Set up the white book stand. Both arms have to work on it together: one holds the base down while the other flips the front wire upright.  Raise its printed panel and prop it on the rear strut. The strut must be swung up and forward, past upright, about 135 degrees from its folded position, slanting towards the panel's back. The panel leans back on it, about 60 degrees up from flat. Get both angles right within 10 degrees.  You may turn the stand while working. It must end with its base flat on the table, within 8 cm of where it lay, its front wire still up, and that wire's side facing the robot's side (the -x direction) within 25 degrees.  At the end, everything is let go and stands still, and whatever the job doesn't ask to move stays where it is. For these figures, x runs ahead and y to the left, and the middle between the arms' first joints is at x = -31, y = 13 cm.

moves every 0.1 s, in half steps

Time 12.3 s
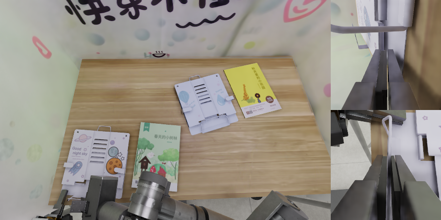C570 R446648229435576502504500600002e567621213 L426658235503531595498595469000e430594092

R499508476
R499508482 L500504498
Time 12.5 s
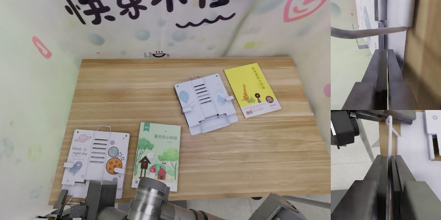C570 R446649226435576502504500600002e567622212 L426658235503531595498595469000e430594092

R500504490500502500514
R500500496500502500514
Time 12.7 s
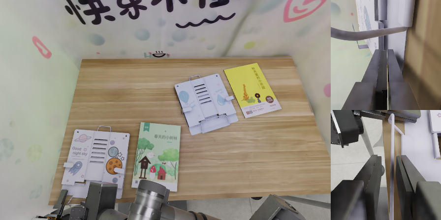C570 R446650225435576502504501600013e567622211 L426658235503531595498595469000e430594092

R508490498500500500505 L500504498
R516480501 L502504498
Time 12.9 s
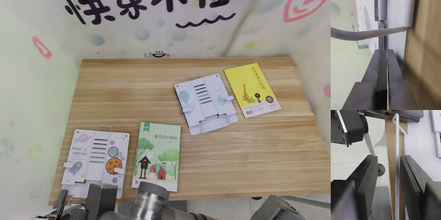C570 R447649224436576502504501600016e567622211 L426658235503531595499595469000e430594092

R529470513492508502500
R541464526484518501500e518506499
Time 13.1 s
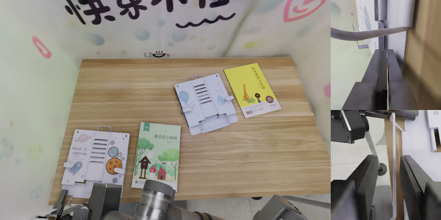C570 R451645226435576501508505600016e569623211 L426658235503531595499595469000e430594092

R548468548474530503540 L500504498
R549474560464540506540
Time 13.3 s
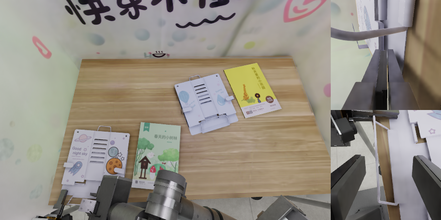C570 R456642231434575501520516597045e571623211 L426658235503531595499595469000e430594092

R551480568460544506540 L500504498
R551480570458544506524
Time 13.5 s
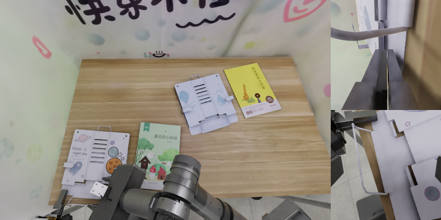C570 R461639238433574500535531589073e573624210 L426658235503531595499595469000e430594092

R547482572458544506511 L500504498
R545486572460546506500 L500504498
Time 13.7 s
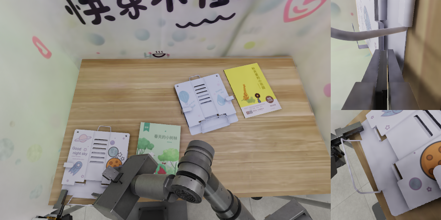C570 R465637245431572500548545576079e573624210 L426658235503531595499595469000e430594092

R533498574460546504500e508498506
R523510575458544504500e502494510
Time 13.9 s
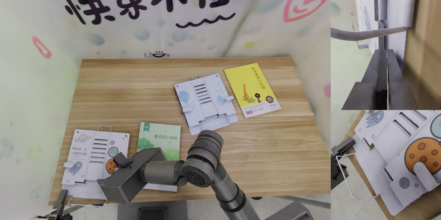C570 R469638252430572500558557558079e574624210 L426658235503531595499595469000e430594092

R518516579458544506500
R512518579460544506500 L502504498
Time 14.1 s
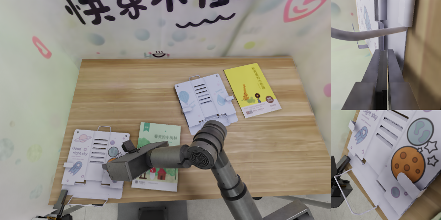C570 R471640260429570501565566538079e573624210 L426658235503531595499595469000e430594092

R511522575460542506500 L502504498
R511520573460542506500
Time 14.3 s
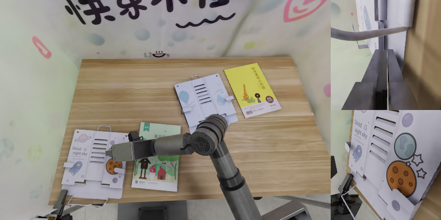C570 R472642267427569502568571517079e571623211 L426658235503531595499595469000e430594092

R509524558468534505500 L500504498
R504526542478524503500e503494512 L500504498
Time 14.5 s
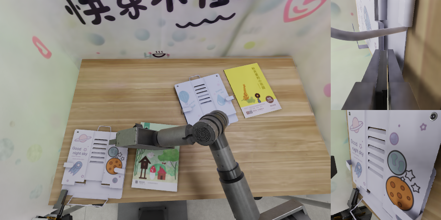C570 R472644273426568503568574501079e570622212 L426658235503531595499595469000e430594092

R501524520488512501500e512498511 L500504498
R504520508 L500504498
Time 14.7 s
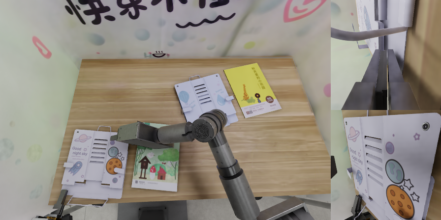C570 R472646275426567503567574496079e571622213 L426658235503531595499595469000e430594092

R502512502 L502504498
L502504498
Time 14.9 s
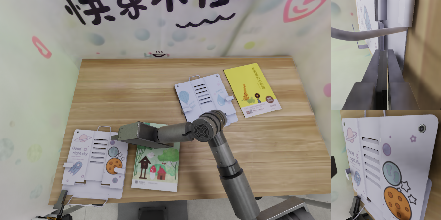C570 R472647275426568503567574496079e571622213 L426658235503531595499595469000e430594092

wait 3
L500504498
L500504498
L500504498
R498504500 L500504498
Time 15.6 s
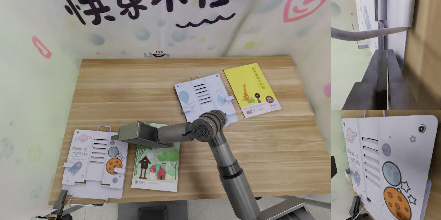C570 R472647275426568504567574496079e571622213 L426658235503531595499595469000e430594092

R494510498500500498500 L502504498
R490516498500502496500 L502504498
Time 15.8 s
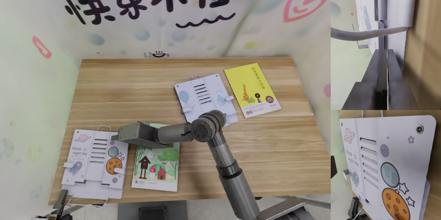C570 R472649275427568504568573496079e571622213 L426658235503531595499595469000e430594092

R488520499 L500504498
R484514499 L500504498
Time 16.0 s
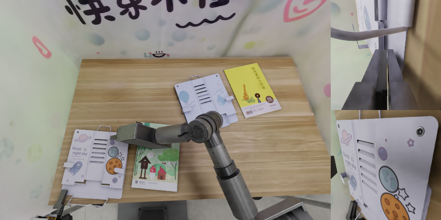C570 R471650276427569504569573496079e571622212 L426658235503531595499595469000e430594092

R482508499e504496510 L500504498
R484500499502500498500e505496512
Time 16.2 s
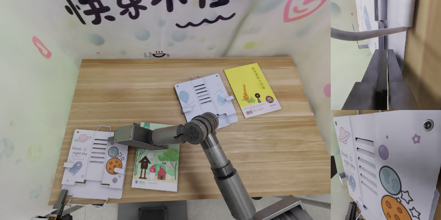C570 R468652275428569504569573496079e570622213 L426658235503531595499595469000e430594092

R488498501 L502504498
R492486498508500500500 L502504498
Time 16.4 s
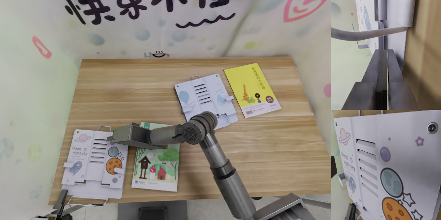C570 R468651275428569506569572497079e571621213 L426658235503531595499595469000e430594092

R496476496514500501500
R499462488526500501500 L500504498
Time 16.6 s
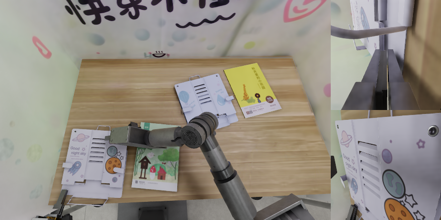C570 R467647276428569511569572503079e571622212 L426658235503531595499595469000e430594092

R499452480536500502500 L500504498
R501444468544498508500e548530456 L502504498
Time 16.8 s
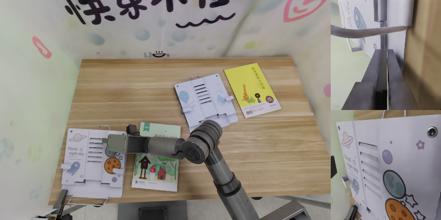C570 R467641274427565521568572514079e574625208 L426658235503531595499595469000e430594092

R504440460549494514500e559534443 L502504498
R508448450551492514500 L500504498
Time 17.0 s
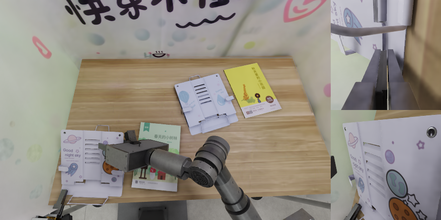C570 R467634270423555531563572529079e580628202 L426658235503531595499595469000e430594092

R507452444551490514500 L500504498
R507460438551488514500 L502504498
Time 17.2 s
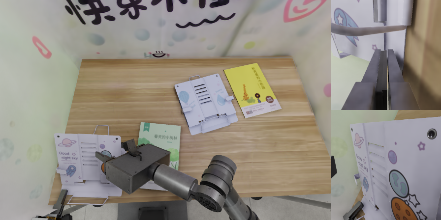C570 R467629265418544538558567546080e587631195 L426658235503531595499595469000e430594092

R509464436549488512500 L502504498
R509474430550486510500 L500504498
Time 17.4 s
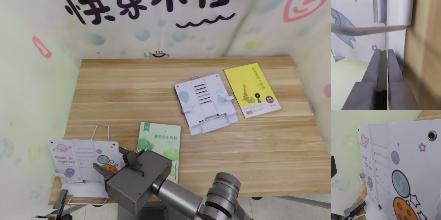C570 R467624259415532541552560561080e595633190 L426658235503531595499595469000e430594092

R507478428550484510500 L500504498
R507490426550482506500 L502504498
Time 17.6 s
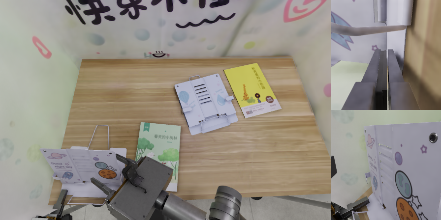C570 R468621251411520541546548575080e603633187 L426658235503531595499595469000e430594092

R507494424552482504500 L502504498
R507502424550484502500 L500504498
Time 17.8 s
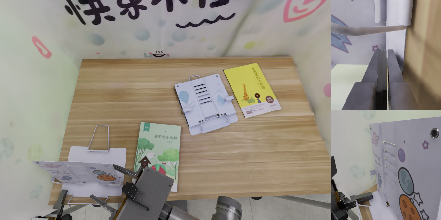C570 R468620243408511539540534585080e611632188 L426658235503531595499595469000e430594092

R505508426550486500500 L500504498
R501514428550492496500 L502504498
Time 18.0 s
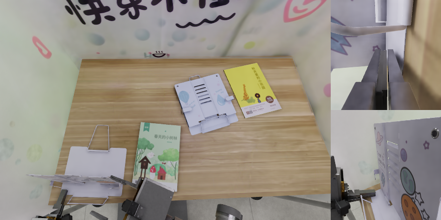C570 R468620236407504536536516592080e617631188 L426658235503531595499595469000e430594092

R499520428550498494500 L502504498
R499518440538498498500 L500504498
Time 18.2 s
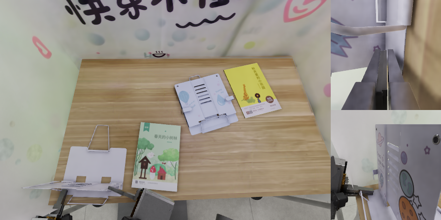C570 R468621229407498536536499593080e618631185 L426658235503531595499595469000e430594092

R498518454528498499500 L500504498
R509510480516500499500 L502504498
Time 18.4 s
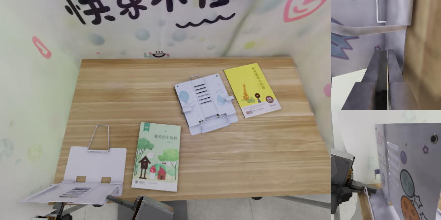C570 R468623226406495535535490593080e619631183 L426658235503531595499595469000e430594092

R520506497 L502504498
R544504508 L500504498
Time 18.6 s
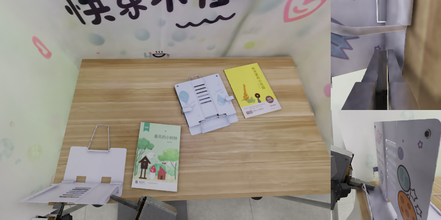C570 R471623226407495535535489593080e622630183 L426658235503531595499595469000e430594092

R559502515498500496500 L502504498
R560510543497498486480 L502504498
